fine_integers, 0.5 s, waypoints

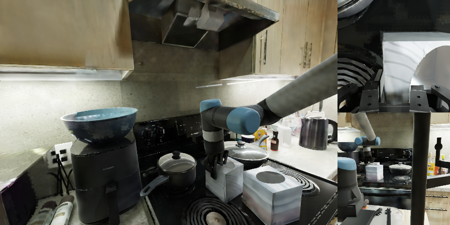R 545 -13 88, -1 -11 -99, -15 -98 11, 27. Camera 256 411 417, 81 -57 -14, -58 -81 -6
54468,-1322,8767,30201,-2230,-98,2709

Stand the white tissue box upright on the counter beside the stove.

54738,-743,14390,29437,-2164,-156,2706
